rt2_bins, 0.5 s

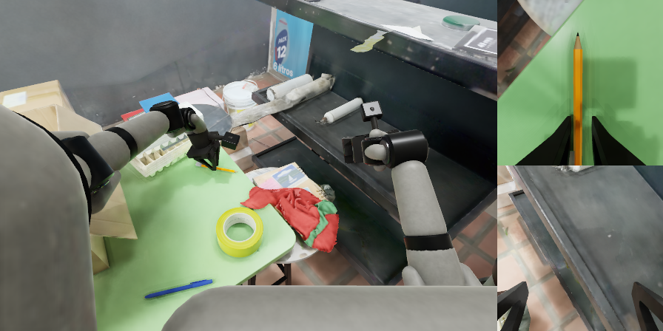R 578 -257 101, 75 -14 -65, 0 -98 21, 89. L 586 172 19, -7 -26 -96, -97 23 1, 18. Base. Camera 65 59 561, 69 1 -72, 0 -100 -1

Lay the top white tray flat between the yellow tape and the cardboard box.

0 128 128 128 128 128 128 3 127 131 164 126 130 129 203 128 128 128
